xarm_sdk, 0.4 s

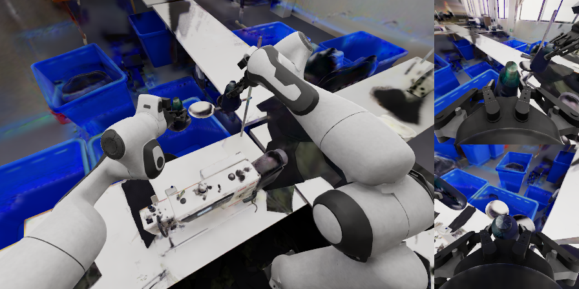R 686 -354 514, 54 35 -76, 54 -84 -1, 61. L 677 -93 518, 64 -61 -47, -68 -73 3, 56. Camera 149 0 1004, 52 -27 -81, -46 -89 0
right.set_servo_cartesian([686.3, -353.9, 514.0, -179.6, -40.2, 32.6])
right.set_gripper_position(608)
left.set_servo_cartesian([677.5, -92.9, 517.8, 176.1, -61.9, -39.2])
left.set_gripper_position(556)

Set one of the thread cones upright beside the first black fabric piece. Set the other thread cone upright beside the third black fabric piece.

right.set_servo_cartesian([666.4, -277.6, 509.4, -179.6, -40.2, 25.1])
right.set_gripper_position(207)
left.set_servo_cartesian([623.4, -18.4, 496.7, 180.0, -61.0, -43.3])
left.set_gripper_position(155)
